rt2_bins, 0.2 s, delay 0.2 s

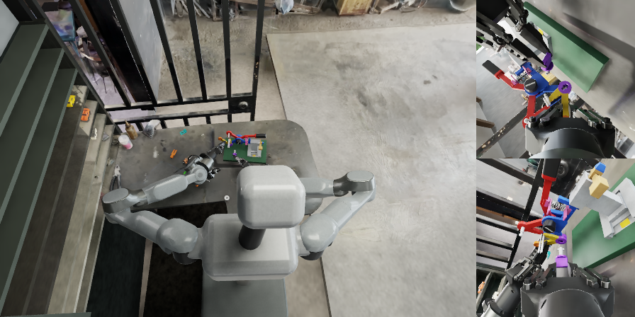R 499 41 85, 73 63 -27, 4 -44 -90, 24. L 584 100 102, 82 -46 -34, 8 69 -72, 14. Camera -184 39 1283, 49 -1 -87, -2 -100 0

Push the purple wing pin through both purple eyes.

0 129 126 128 129 128 126 255 128 128 128 128 128 128 255
